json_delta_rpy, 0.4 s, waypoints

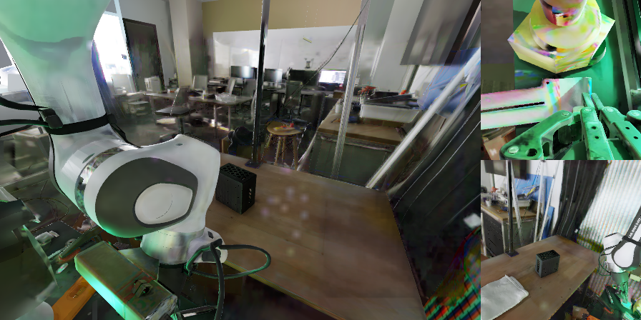R 106 -182 25, -51 2 -86, 3 100 0, 4. Camera 61 -374 435, 79 42 -45, 48 -88 3

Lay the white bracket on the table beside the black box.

{"arm": {"position": {"x": 36.1, "y": -3.7, "z": 60.8}, "rotation": {"roll": 0.1, "pitch": 0.1, "yaw": -0.4}, "grip": 0.00}}
